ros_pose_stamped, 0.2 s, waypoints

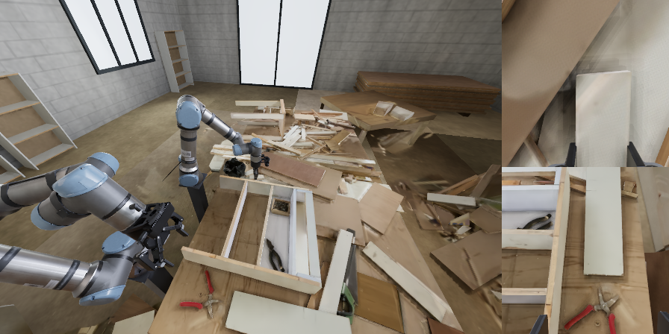R 371 -364 415, 48 2 -88, 2 -100 -1, 87. L 470 399 30, -1 0 -100, 25 -97 0, 41. Camera 623 -551 929, -15 75 -64, 98 19 0
right_pose: {position: {x: 0.3712, y: -0.3637, z: 0.4145}, orientation: {x: -0.969, y: -0.006, z: -0.247, w: 0.007}}
right_gripper: {position: 0.0873}
left_pose: {position: {x: 0.4703, y: 0.3995, z: 0.0302}, orientation: {x: 0.992, y: 0.126, z: -0.004, w: 0.000}}
left_gripper: {position: 0.0412}

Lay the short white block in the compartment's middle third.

left_pose: {position: {x: 0.4717, y: 0.3918, z: 0.0714}, orientation: {x: 0.998, y: 0.070, z: -0.004, w: 0.000}}
left_gripper: {position: 0.0009}
